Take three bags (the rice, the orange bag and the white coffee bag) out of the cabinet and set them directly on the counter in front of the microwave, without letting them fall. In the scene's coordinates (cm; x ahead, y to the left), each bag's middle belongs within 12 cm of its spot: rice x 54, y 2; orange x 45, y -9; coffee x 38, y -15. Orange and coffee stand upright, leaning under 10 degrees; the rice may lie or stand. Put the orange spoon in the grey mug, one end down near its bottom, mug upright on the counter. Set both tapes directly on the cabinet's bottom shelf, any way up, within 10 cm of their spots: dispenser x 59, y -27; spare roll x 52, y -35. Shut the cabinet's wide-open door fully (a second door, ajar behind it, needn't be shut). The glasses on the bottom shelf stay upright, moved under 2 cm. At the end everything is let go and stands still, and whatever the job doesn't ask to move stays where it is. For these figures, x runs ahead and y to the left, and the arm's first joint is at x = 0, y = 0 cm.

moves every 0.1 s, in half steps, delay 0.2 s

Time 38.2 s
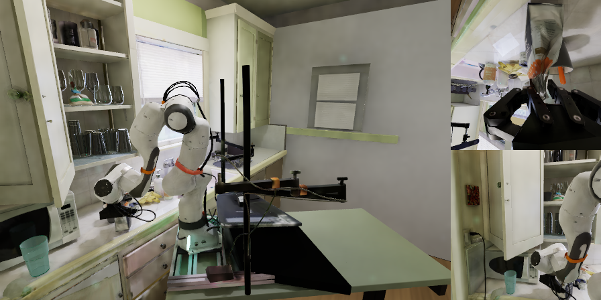C513 R360639530480556580403501475033e454514476

R505512515505502502490
R504508514505502502490
R506504513505500502490
R508504512
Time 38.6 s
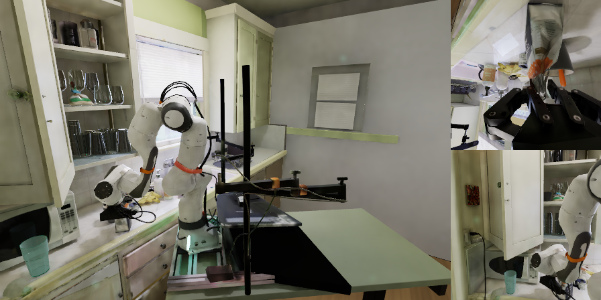C513 R360640531480556581403501475033e451514479

R509504511
R509504511
R511504510
R512504508
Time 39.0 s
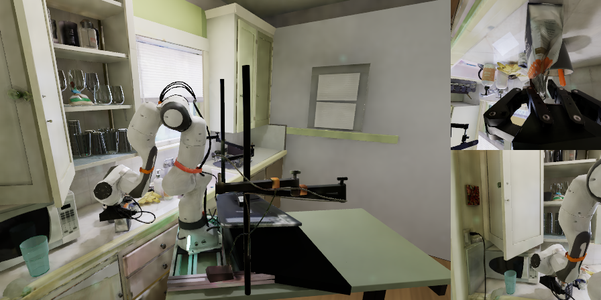C513 R359641531480555581403501475033e450514480

R511504504
R510502502
R507502501
R507502501
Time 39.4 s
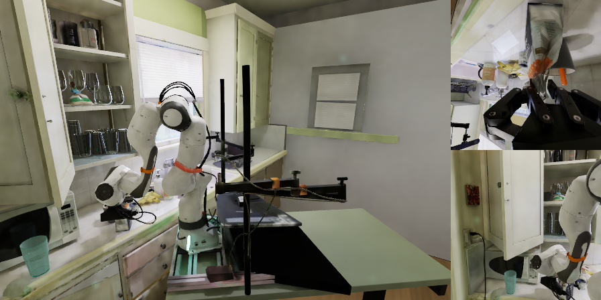C513 R360641533479554582403500475033e449514481

R504502500
R504502500
R504502500
R504502500
R504502500
R504502500
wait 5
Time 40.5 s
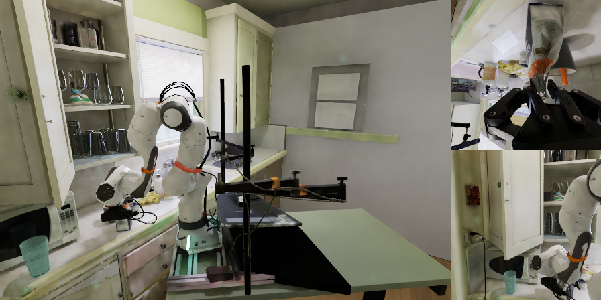C513 R360641533479554582403500475033e449514480

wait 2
R499500498498500501540
R499500498498500501540
R499500498498500501540
R495498498498500501540
R490494498499500503534
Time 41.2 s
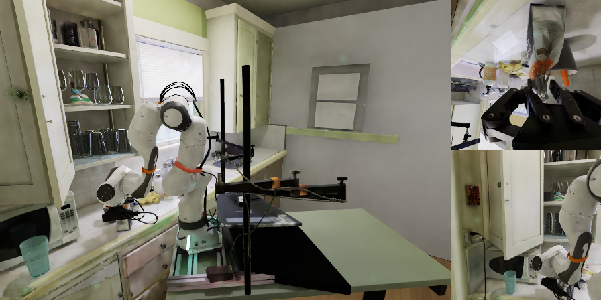C513 R361642533480554582403501475046e449514480

R488492499499500503525
R488492499499500503516
R488492499501502502507
R491494500
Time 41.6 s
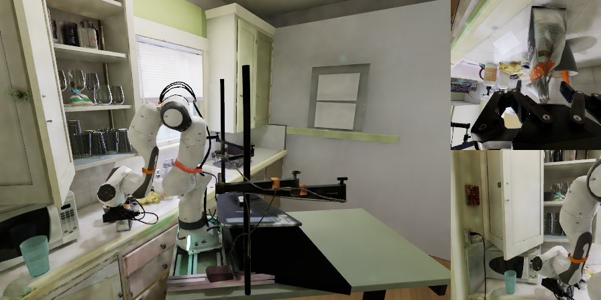C513 R362642533480554582403501475081e450514480

R496496500
hold
hold
hold
